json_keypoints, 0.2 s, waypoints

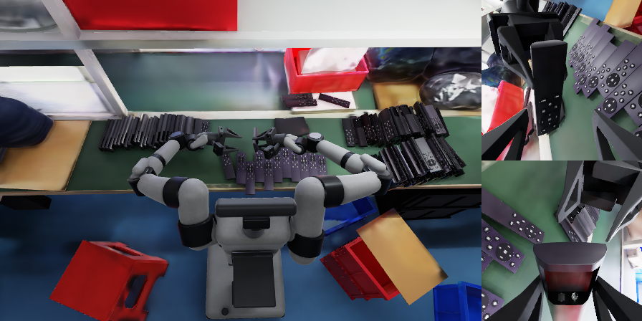R 416 -52 181, 22 86 -46, 54 28 79, 41. L 416 28 181, -6 -97 -24, -56 23 -80, 58. Camera -184 47 1194, 45 -3 -89, -4 -100 1
{"right": {"points": [389.0, -155.1, 236.3, 399.3, -60.4, 157.2, 432.2, -43.2, 205.8]}, "left": {"points": [423.5, 144.3, 210.0, 394.7, 36.9, 150.4, 437.9, 19.0, 212.5]}}

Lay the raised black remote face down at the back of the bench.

{"right": {"points": [412.6, -154.4, 237.8, 425.0, -70.3, 149.4, 448.9, -48.3, 188.2]}, "left": {"points": [424.4, 153.1, 217.5, 394.1, 56.0, 142.9, 434.8, 28.2, 203.2]}}
